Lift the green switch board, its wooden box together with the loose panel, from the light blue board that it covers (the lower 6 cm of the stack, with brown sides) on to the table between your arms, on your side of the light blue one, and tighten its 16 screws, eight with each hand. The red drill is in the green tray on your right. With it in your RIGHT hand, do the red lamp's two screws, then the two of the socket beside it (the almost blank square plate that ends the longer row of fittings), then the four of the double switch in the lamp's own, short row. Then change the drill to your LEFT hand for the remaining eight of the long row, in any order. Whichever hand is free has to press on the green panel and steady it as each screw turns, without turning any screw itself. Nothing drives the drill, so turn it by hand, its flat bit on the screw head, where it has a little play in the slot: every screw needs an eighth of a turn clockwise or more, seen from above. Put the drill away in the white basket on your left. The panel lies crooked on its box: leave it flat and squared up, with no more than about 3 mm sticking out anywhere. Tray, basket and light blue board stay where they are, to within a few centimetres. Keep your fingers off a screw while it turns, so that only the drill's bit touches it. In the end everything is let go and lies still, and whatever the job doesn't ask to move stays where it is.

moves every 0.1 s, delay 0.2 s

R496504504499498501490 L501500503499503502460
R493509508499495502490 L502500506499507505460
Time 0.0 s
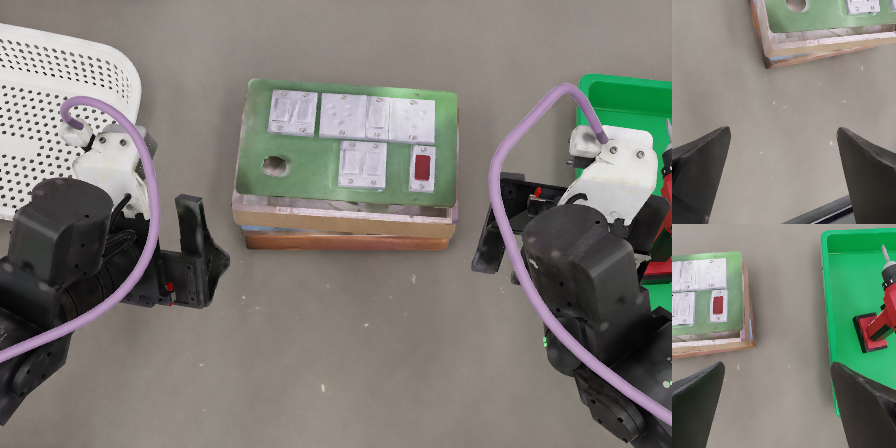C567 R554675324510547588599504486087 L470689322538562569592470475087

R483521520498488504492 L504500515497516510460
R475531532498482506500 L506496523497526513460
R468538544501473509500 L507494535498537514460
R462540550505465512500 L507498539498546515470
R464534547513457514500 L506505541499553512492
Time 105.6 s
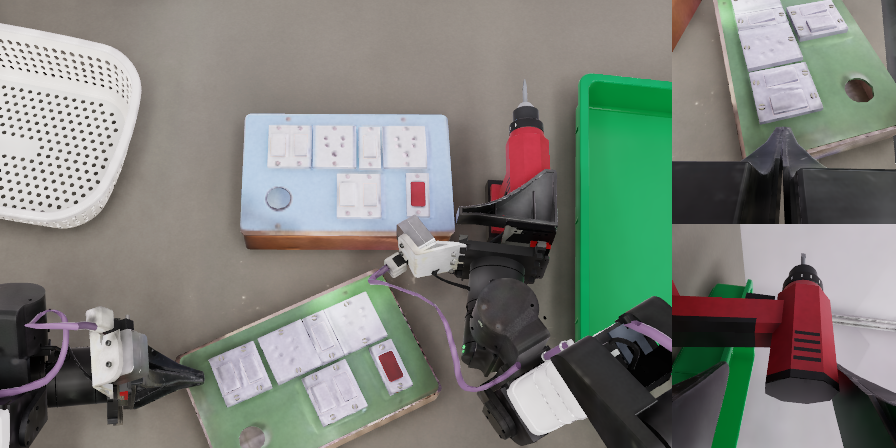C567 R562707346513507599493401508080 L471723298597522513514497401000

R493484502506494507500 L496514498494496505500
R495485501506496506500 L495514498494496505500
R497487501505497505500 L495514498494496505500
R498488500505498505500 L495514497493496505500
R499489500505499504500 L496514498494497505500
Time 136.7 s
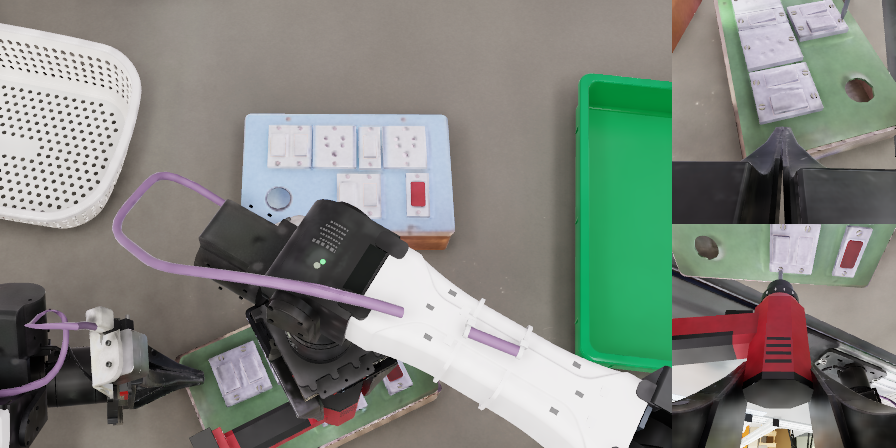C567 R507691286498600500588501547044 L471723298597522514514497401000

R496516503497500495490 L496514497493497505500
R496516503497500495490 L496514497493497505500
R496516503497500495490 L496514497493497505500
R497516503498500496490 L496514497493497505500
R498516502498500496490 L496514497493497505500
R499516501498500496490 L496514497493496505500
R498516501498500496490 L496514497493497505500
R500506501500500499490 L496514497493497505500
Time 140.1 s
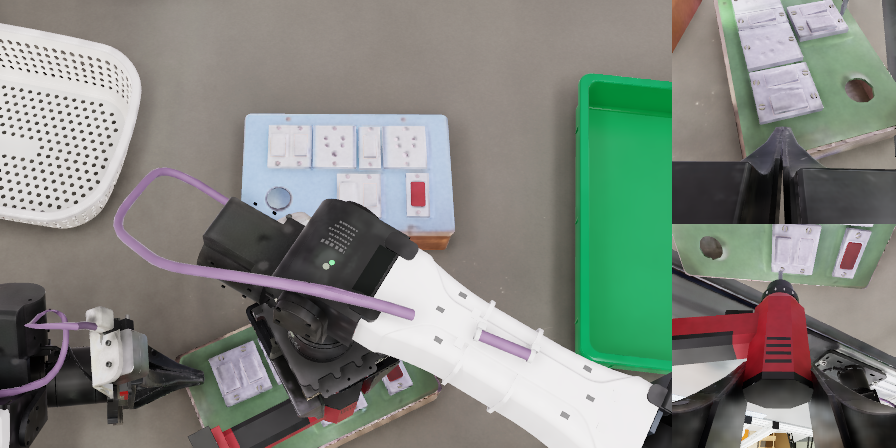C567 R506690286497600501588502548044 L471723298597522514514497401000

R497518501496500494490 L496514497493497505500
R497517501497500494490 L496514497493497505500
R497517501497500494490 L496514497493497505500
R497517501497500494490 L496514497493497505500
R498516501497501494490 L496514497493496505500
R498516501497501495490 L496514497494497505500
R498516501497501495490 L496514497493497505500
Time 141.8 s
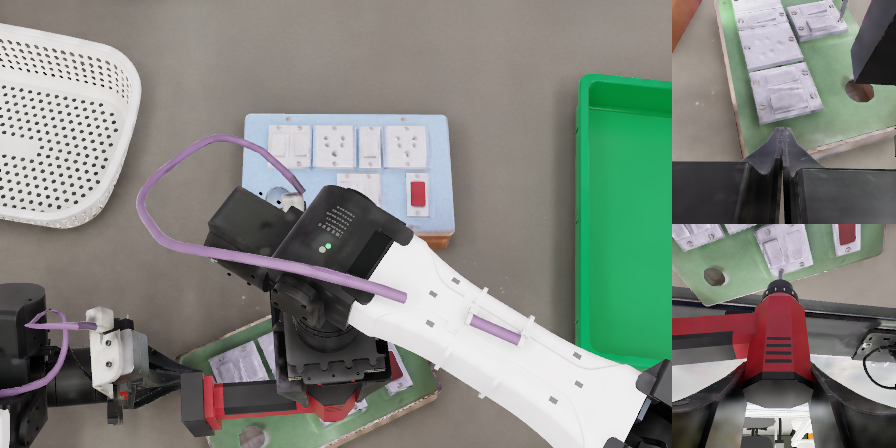C567 R505691287500600499600500501044 L471723298597522514514497401000

R495516502498575493490 L496514497493497505500
R496516502499571493490 L495514498494496505500
R501502500501551499490 L496514497493497505500
R505487498503533504490 L496514497493497505500
R509476495505518507490 L496514497493497505500
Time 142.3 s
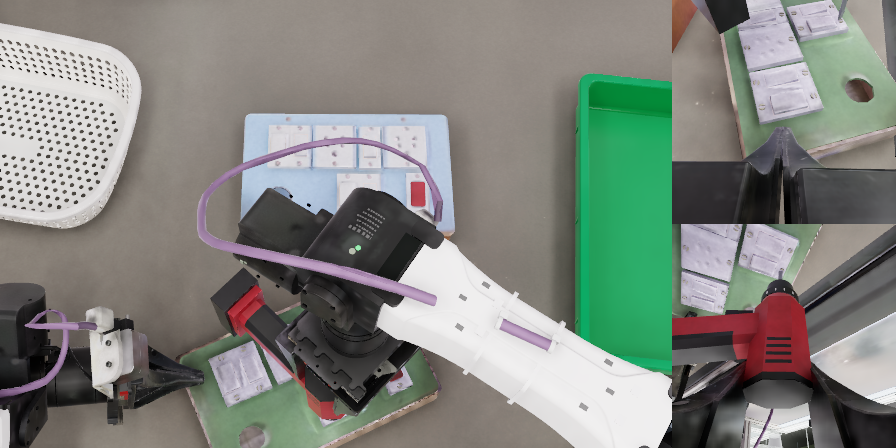C567 R504692289503600497562496422044 L471723298597522514514497401000

R511468494507510509490 L496514497493497505500
R508470493507498508490 L496514497493496505500
R506477492506488506490 L496514497493497505500
R504487490505467503490 L496514497493497505500
R502492489506449501490 L495514497494496505500
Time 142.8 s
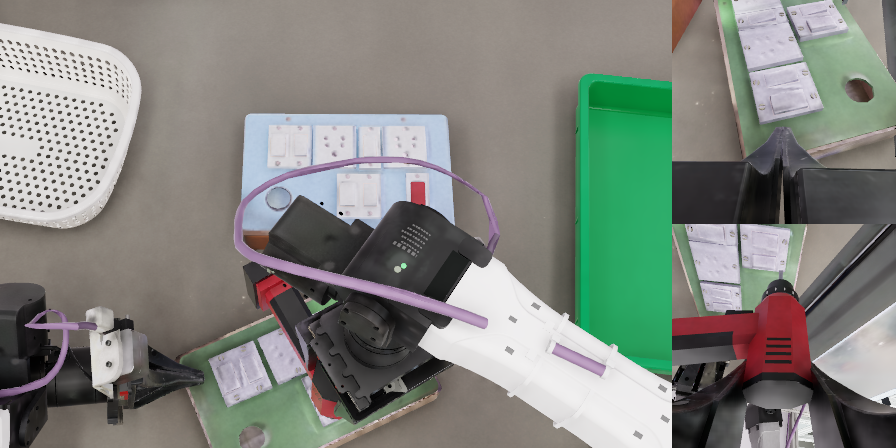C567 R506686287496600502553503415044 L471723298597522514514497401000

R503492490507434500490 L496514497493496505500
R502492492508425500490 L496514497493497505500
R503494497508420500490 L496514497494497505500
R506496501509418499490 L495514497494496505500
R507495506509416499490 L496514497493496505500
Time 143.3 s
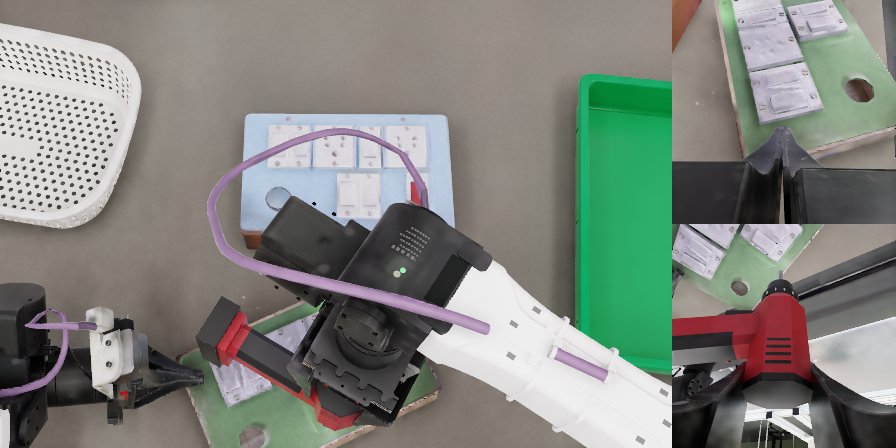C567 R507685284494600502595507468044 L471723298597522514514497401000

R507495509509416499490 L496514497493497505500
R505494514510415499490 L496514497493497505500
R504495517510415498490 L495514498494496505500
R500495520510415498490 L496514497493496505500
R496495523510415497490 L496514497493497505500
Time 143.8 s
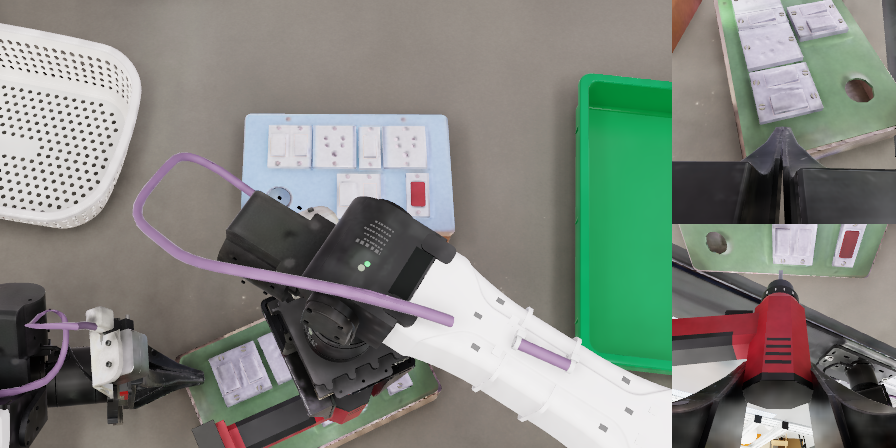C567 R508685286492600503586506551044 L471723298597522514514497401000

R492496523509418497490 L496514497493497505500
R490498523509421496490 L495514498494496505500
R490503519506437495490 L496514497493497505500
R490508515503452494490 L496514497493497505500
R491509510501470495490 L496514497493497505500
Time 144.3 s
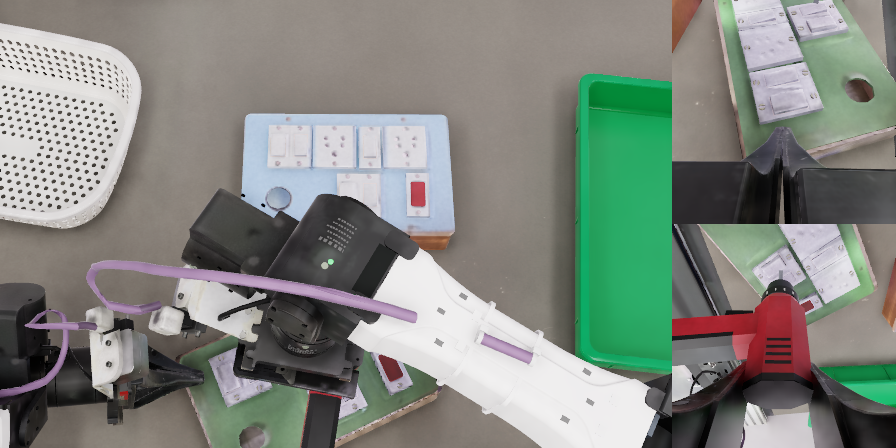C567 R506686295490599503501497600044 L471723298597522514514497401000

R494509505500482495490 L496514497493496505500
R498503501500490497490 L496514497493496505500
R499497500501494499490 L496514497493497505500
R500494499501497500490 L495514498494496505500
R500494499 L495514498494496505500
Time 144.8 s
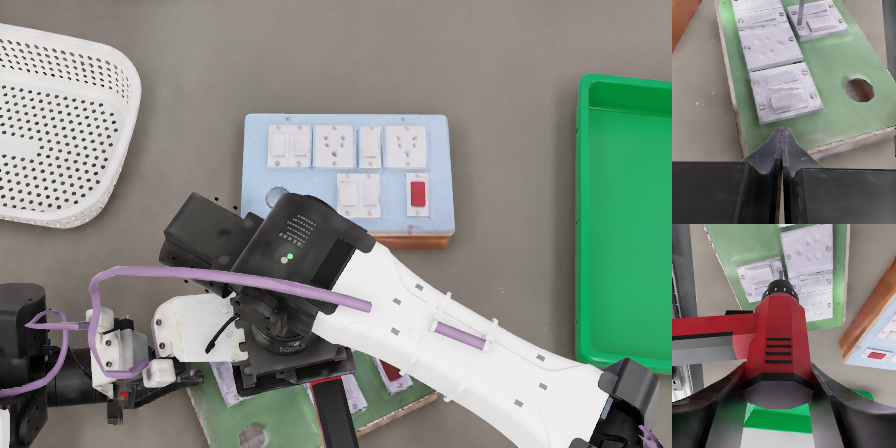C567 R503691298495600500477498597044 L471723298597522514514497401000

R500494499 L496514497493497505500
R500494499 L496514497493497505500
R500495498 L496514497493497505500
R502497497 L496514497493496505500
R504499498 L496514497493497505500
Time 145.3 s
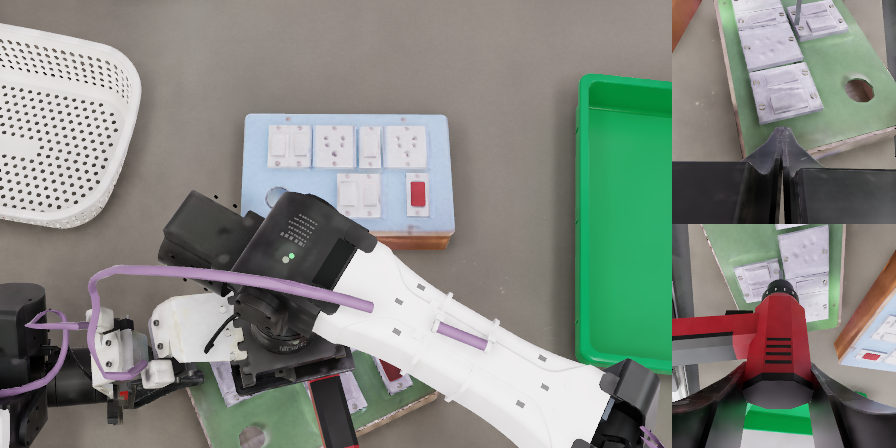C567 R502690298493600501476497597044 L471723298597522514514497401000

R504500499 L496514497493497505500
R503500500 L495514497494496505500
L496514497493496505500
L496514497493497505500
L496514497493497505500
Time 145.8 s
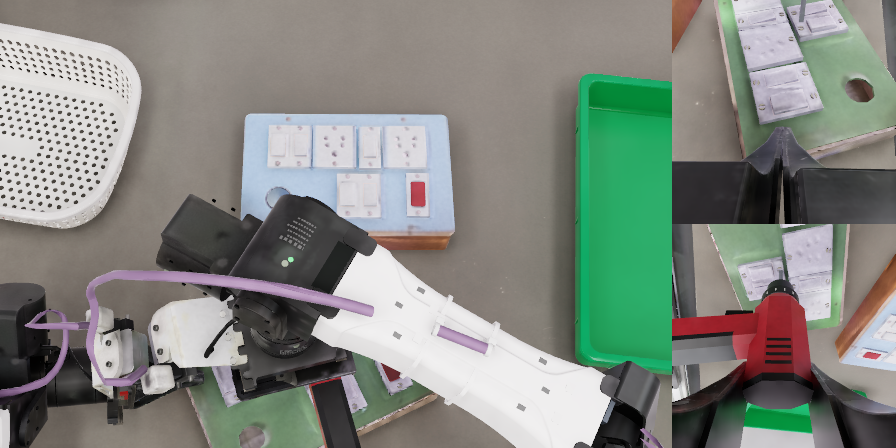C567 R503690297494600501475498597044 L471723298597522514514497401000

L495514498494496505500
R499503501500500499490 L496514497493496505500
R499506501499500498490 L496514497493497505500
R498509501 L496514497493497505500
R498511501498500497490 L495514497494496505500
R498511501498500497490 L496514497493497505500
R498511501498500497490 L496514497493497505500
R498512501498500497490 L496514497493497505500
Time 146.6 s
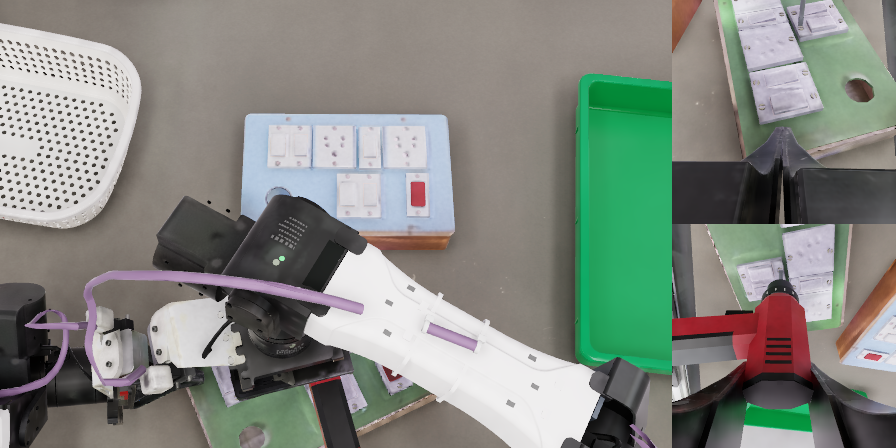C567 R503691298496600500475499597044 L471723298597522514514497401000

R498515501498500496490 L496514497493497505500
R498515501498500496490 L496514497493497505500
R498515501498500496490 L496514497493497505500
R499515501498500496490 L496514497493497505500
R499515500498500496490 L496514497493497505500
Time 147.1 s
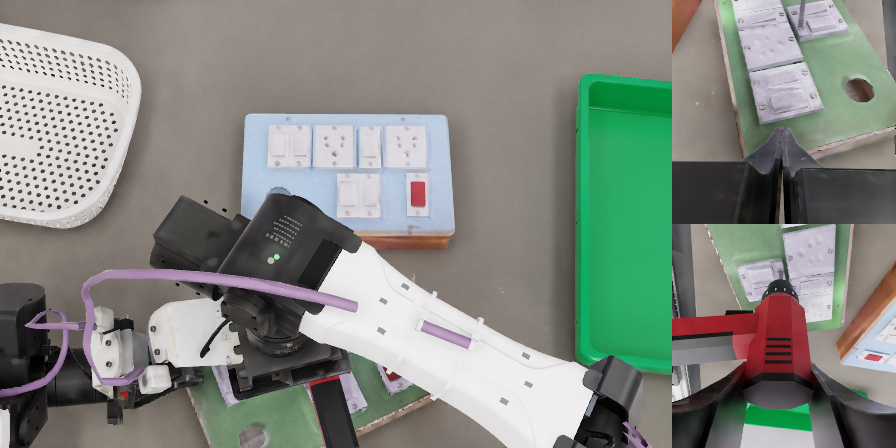C567 R503692298497600500475499597044 L471723298597522514514497401000

R499515500498500497490 L496514497493497505500
R499515501498500497490 L496514497494497505500
R499515500498500497490 L496514497493497505500
R500514500498500496490 L496514497493497505500
R500515499498511496490 L496514497493497505500
R500514499498522497490 L496514497493497505500
R500514498498544498490 L496514497494497505500
R500515498497563499490 L496514497493497505500
R499514498496577499490 L496514497493496505500
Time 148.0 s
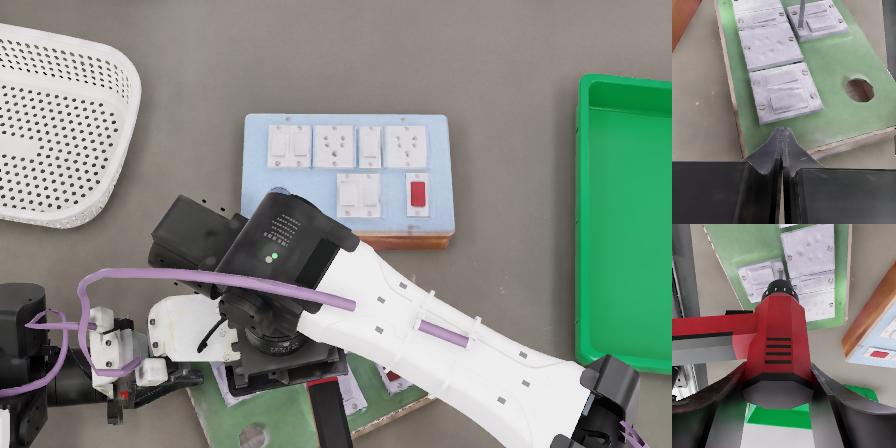C567 R502692297497600501487499599044 L471723298597522514514497401000

R499514499495585500490 L496514497493497505500
R498514500495588499490 L496514497493496505500
R496514499495589499490 L495514497494496505500
R495514500495585498490 L495514497493496505500
R494514501495581498490 L495514497494497505500
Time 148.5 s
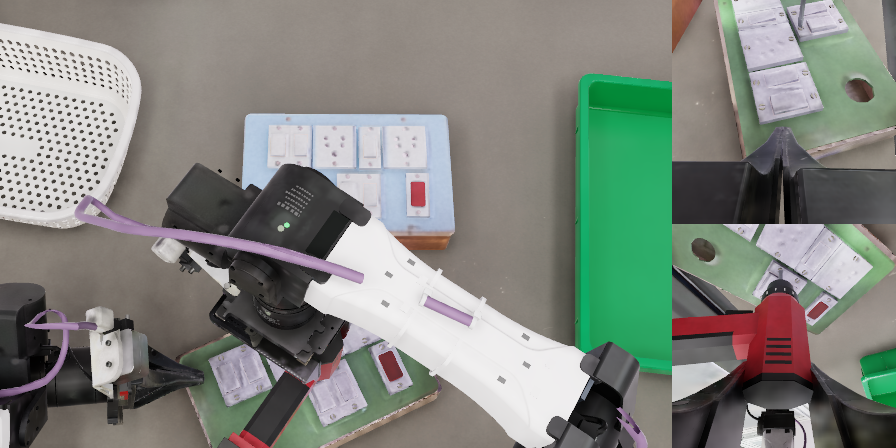C567 R502692297496600502570501571044 L471723298597522514514497401000

R498500499497558502490 L496514497494497505500
R502486496500537506490 L496514497493497505500
R505477495503520508490 L496514497493497505500
R507469493505511510490 L496514497493496505500
R505468495505507510490 L496514497493496505500
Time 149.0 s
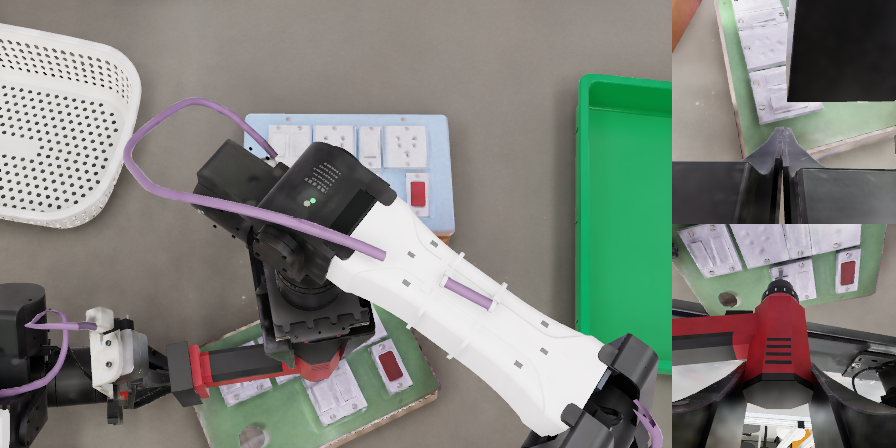C567 R502692297498600502599502517044 L471723298597522514514497401000

R504469495505505510490 L496514497493497505500
R502474497504504509490 L495514497494496505500
R501478498503503508490 L495514497494496505500
R502479498503503508490 L496514497493497505500
R501479498503503508490 L496514497493497505500
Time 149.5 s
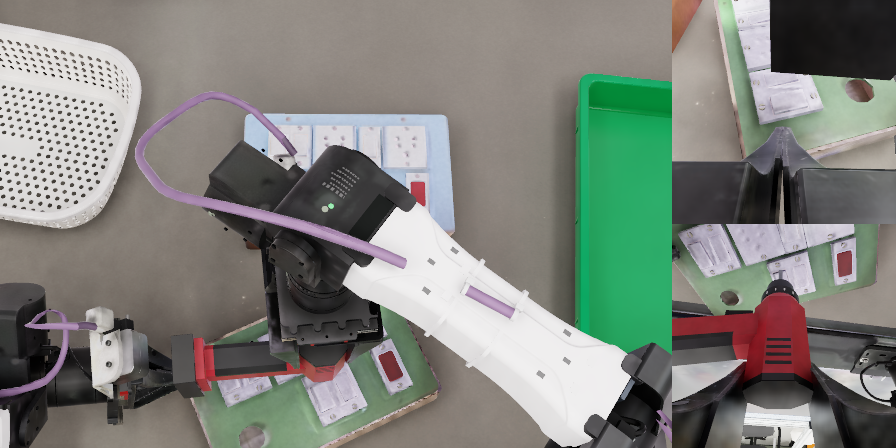C567 R503689296497600504599503511044 L471723298597522514514497401000

R501480498503502507490 L496514497493497505500
R501484499503502506490 L496514497493497505500
R500491500502501504490 L496514497493497505500
R498498501 L496514497493496505500
R497503502 L496514497493496505500
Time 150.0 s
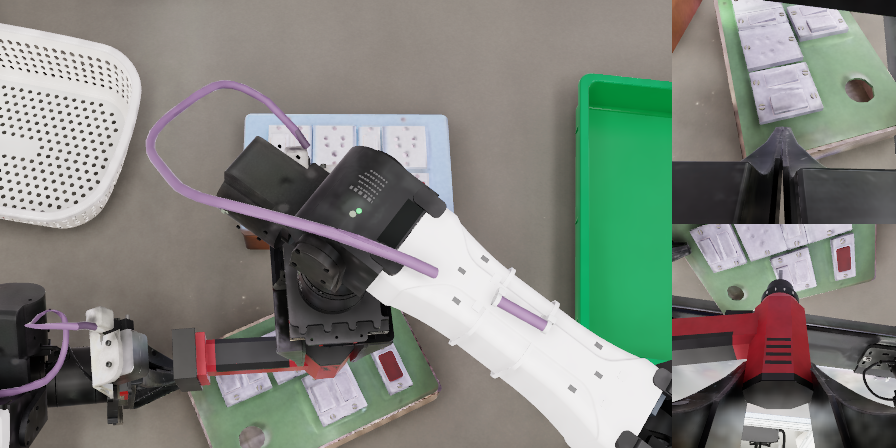C567 R504684295492599507599508510044 L471723298597522514514497401000

R497505502 L496514497493497505500
R497505502 L495514498494496505500
R497504502 L495514498493496505500
R497503502 L496514497493497505500
R497503502 L496514497493497505500
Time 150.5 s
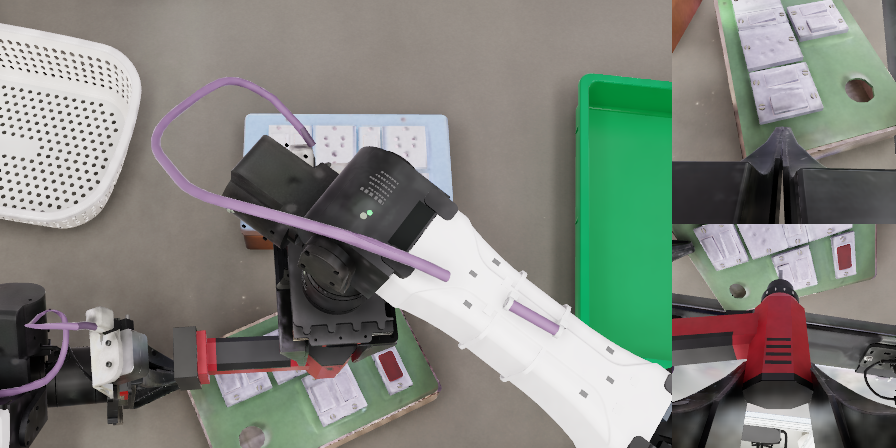C567 R504683295491599507599509509044 L471723298597522514514497401000

R498503502 L496514497493497505500
R498503501 L496514497493497505500
R499503501 L496514497493497505500
R499503500 L496514497493497505500
R499503500 L496514497493497505500
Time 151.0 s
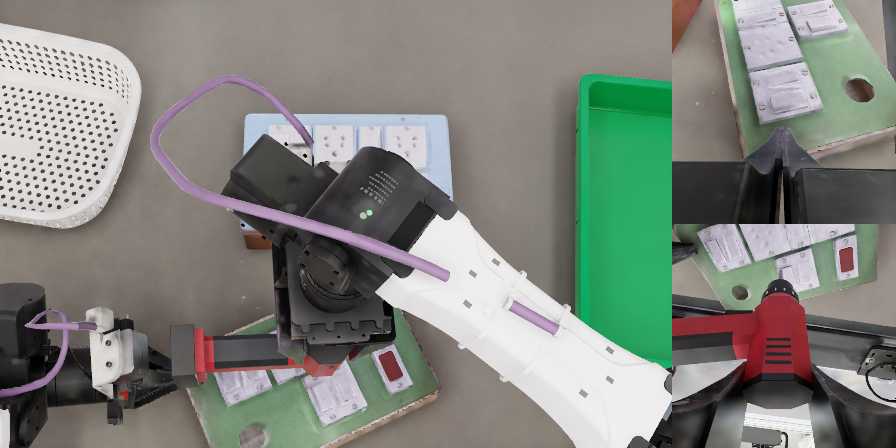C567 R504683295490599508599510509044 L471723298597522514514497401000

R500502500 L496514497493496505500
L496514497493496505500
L496514497493497505500
L495514497494496505500
L495514497494496505500
R503496500500500501490 L496514497493497505500
R507492501501500502490 L496514497493497505500
R518485507503499504490 L496514497493497505500
R529479512506498506490 L496514497493497505500
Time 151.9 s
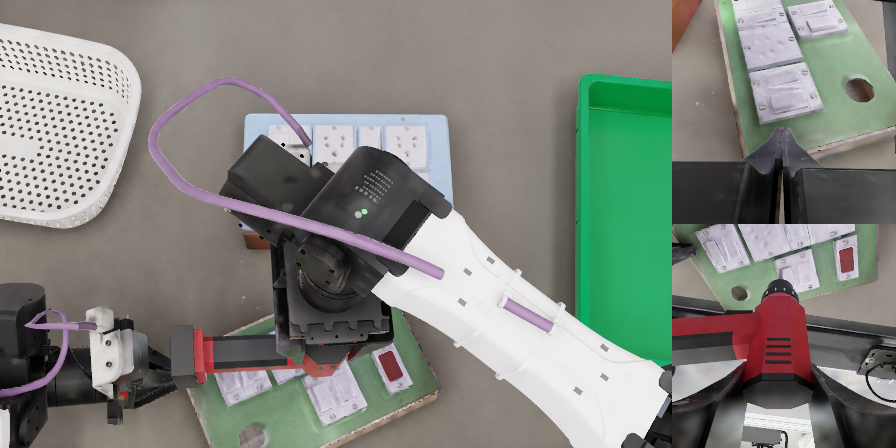C567 R503684295490599507599509509044 L471723298597522514514497401000

R537472524515491509490 L496514497493497505500
R539465533523485513490 L496514497493496505500
R529460547537475514490 L496514497493496505500
R518461559548468514490 L496514497493497505500
R509464573558465507490 L495514497494496505500
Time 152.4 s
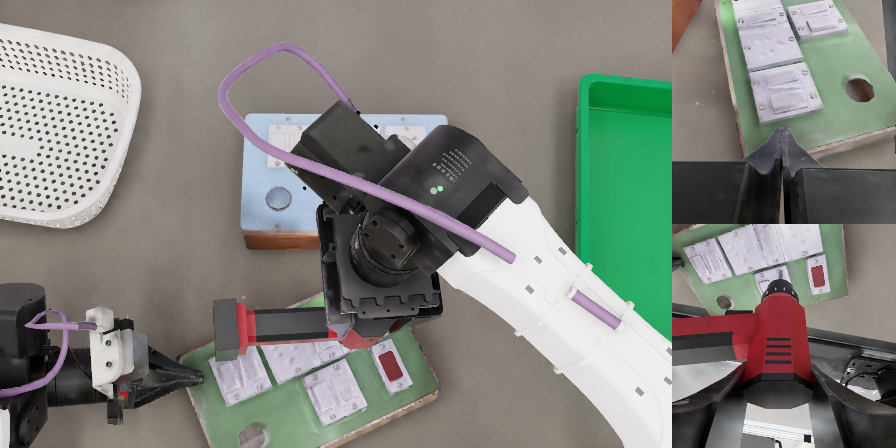C567 R514681302484598514598514514044 L471723298597522514514497401000

R504465584564465502490 L495514498494496505500
R506462594569468493490 L496514497493497505500
R509457600572472488490 L496514497493497505500
R517453598573478480490 L496514497493497505500
R523448594574483475490 L496514497493497505500
